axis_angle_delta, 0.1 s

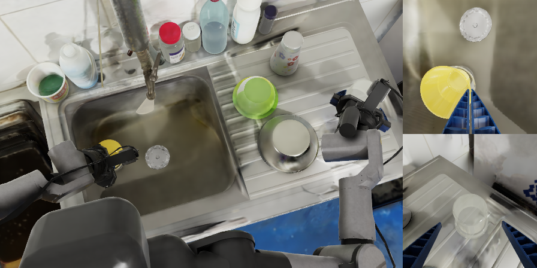R 329 -699 299, 53 -52 -67, -71 -71 0, 100. L 376 24 104, 19 -23 -95, -98 -13 -17, 2. Camera 32 -171 1433, 27 -7 -96, -25 -97 0

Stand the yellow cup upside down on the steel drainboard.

right position: -0.1 0.8 0.1; rotation: 0.96 0.06 -0.26 1.8; gripper: 10.1
left position: 0.0 -0.1 0.6; rotation: -0.36 -0.92 0.18 0.2; gripper: 0.0
